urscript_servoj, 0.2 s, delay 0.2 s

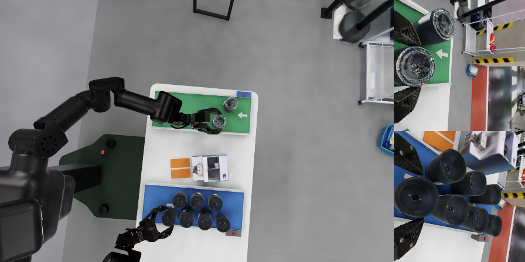R joints -45 -53 72 -123 -86 26 -51, 448 -81 99, 66 26 -71, 37 -93 0, 82. L joints -27 46 -24 -83 61 32 23, 646 408 100, 81 11 -57, 13 -99 0, 69. Camera 542 259 1283, -2 8 -100, 99 11 -1
servoj([-0.7799, -0.9269, 1.2560, -2.1485, -1.5046, 0.4593, -0.8970]) # right
rq_move(34) # right
servoj([-0.4701, 0.8065, -0.4151, -1.4494, 1.0731, 0.5564, 0.3934]) # left
rq_move(68) # left

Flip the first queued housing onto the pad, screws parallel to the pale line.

servoj([-0.8575, -0.9281, 1.2018, -2.2203, -1.6564, 0.5277, -0.9960]) # right
rq_move(0) # right
servoj([-0.3906, 0.9054, -0.3211, -1.6401, 1.2154, 0.6250, 0.4882]) # left
rq_move(178) # left
